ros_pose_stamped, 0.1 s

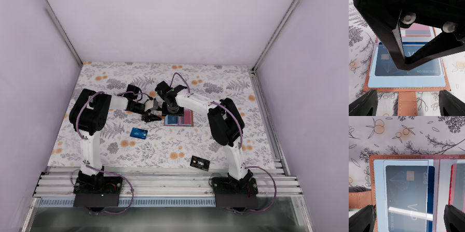R 360 -21 50, 25 -1 -97, -1 -100 1, 64. L 360 49 37, -3 -90 -44, -100 2 2, 58. Camera -110 4 850, 49 -4 -87, 0 -100 4
right_pose: {position: {x: 0.3601, y: -0.0207, z: 0.0505}, orientation: {x: 0.992, y: -0.004, z: 0.125, w: 0.006}}
right_gripper: {position: 0.0643}
left_pose: {position: {x: 0.3602, y: 0.0490, z: 0.0373}, orientation: {x: 0.598, y: -0.604, z: 0.363, w: 0.382}}
left_gripper: {position: 0.0582}

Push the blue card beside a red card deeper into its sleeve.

right_pose: {position: {x: 0.3609, y: -0.0193, z: 0.0342}, orientation: {x: 0.992, y: -0.001, z: 0.120, w: 0.023}}
right_gripper: {position: 0.0626}
left_pose: {position: {x: 0.3603, y: 0.0487, z: 0.0374}, orientation: {x: 0.598, y: -0.604, z: 0.363, w: 0.382}}
left_gripper: {position: 0.0579}
